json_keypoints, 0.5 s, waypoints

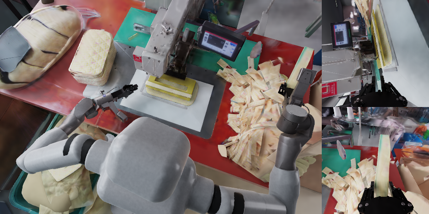R 543 -435 255, 84 -17 -51, -10 -98 16, 39. L 397 244 68, 77 -60 -21, -16 13 -98, 13. Camera -20 -46 1050, 34 12 -93, 34 -94 0
{"right": {"points": [442.3, -415.1, 316.2, 546.3, -406.4, 250.2, 540.5, -463.9, 259.4]}, "left": {"points": [304.4, 316.3, 93.8, 394.0, 246.2, 52.2, 399.5, 241.8, 84.5]}}

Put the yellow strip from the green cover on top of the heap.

{"right": {"points": [375.0, -464.2, 273.5, 472.1, -435.5, 205.3, 475.1, -479.6, 205.4]}, "left": {"points": [304.3, 316.2, 93.7, 393.9, 246.2, 51.7, 399.5, 241.7, 84.9]}}
